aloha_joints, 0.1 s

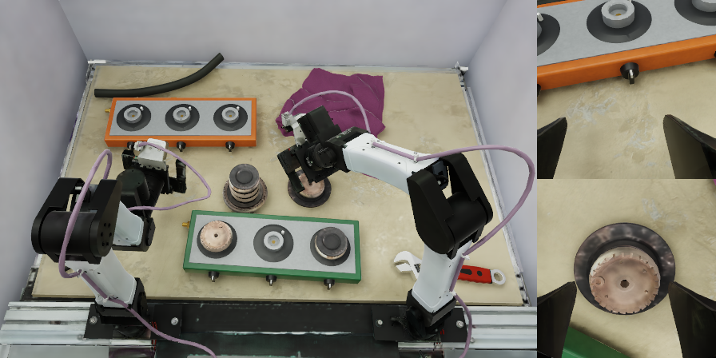R joints 34 107 70 -26 0 0, 343 -79 51, 38 25 -89, 54 -84 0, 87. L joints -2 96 14 71 6 5, 369 278 67, 97 -14 -22, -15 -99 -7, 88. Camera -175 32 962, 49 -1 -87, 1 -100 1
[-0.029, 1.679, 0.236, 1.232, 0.106, 0.090, 1.00, 0.592, 1.859, 1.230, -0.459, 0.008, 0.007, 0.98]

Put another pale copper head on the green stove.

[-0.029, 1.679, 0.236, 1.232, 0.106, 0.090, 1.00, 0.588, 1.874, 1.208, -0.420, 0.006, 0.002, 1.00]
